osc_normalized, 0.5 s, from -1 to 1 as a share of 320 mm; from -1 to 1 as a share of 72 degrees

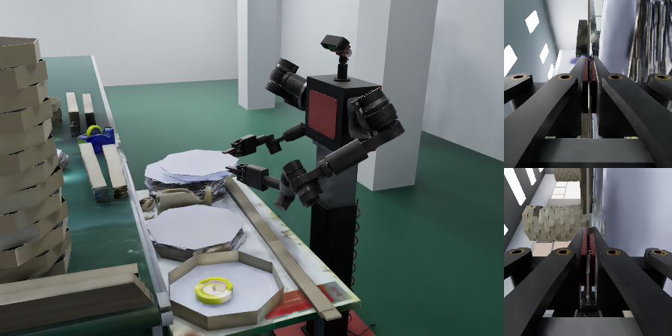R 301 -462 186, 86 51 0, 0 0 -100, 2. L 350 -237 187, 46 -89 -1, -1 1 -100, 2. Camera 929 1682 921, -32 -88 -34, -94 34 0

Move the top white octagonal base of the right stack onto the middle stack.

[0.057, 0.113, 0.000, 0.004, 0.005, 0.010, 1.00, 0.053, 0.120, 0.003, 0.001, 0.003, 0.007, 1.00]
